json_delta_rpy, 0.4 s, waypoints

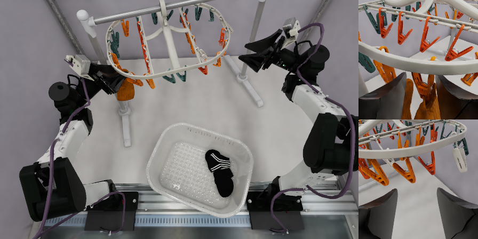R 436 -197 351, 46 87 18, 88 -47 -1, 54. L 378 240 338, 70 -68 20, -70 -71 2, 41. Camera -113 10 856, 49 4 -87, 0 -100 -4

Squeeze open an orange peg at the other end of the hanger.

{"right": {"position": {"x": 3.2, "y": 68.6, "z": -11.5}, "rotation": {"roll": 1.2, "pitch": -0.3, "yaw": -7.3}, "grip": 0.59}, "left": {"position": {"x": 0.0, "y": 0.0, "z": 0.1}, "grip": 0.47}}
